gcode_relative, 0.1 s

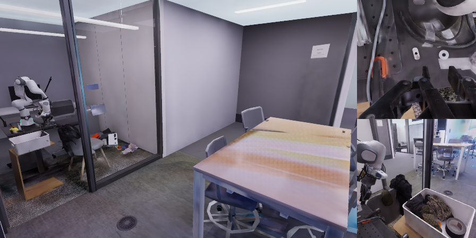R 167 235 261, -46 7 -89, 12 99 2, 32. Camera 3587 -564 1122, -65 71 -27, 74 67 0

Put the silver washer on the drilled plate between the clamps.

G91 G1 X-0.3 Y1.0 Z-1.6 A0.0 B0.0 C0.0 S31.7
